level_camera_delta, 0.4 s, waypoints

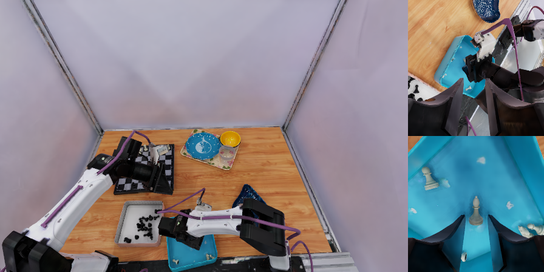R -33 866 214, 15 95 29, 91 -2 -41, 34. L -121 646 325, 80 59 10, 54 -63 -56, 32. Camera 886, 1 74 67, 100 -1 0

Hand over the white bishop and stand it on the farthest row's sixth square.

R499498502502501499501 L500500500500500500499
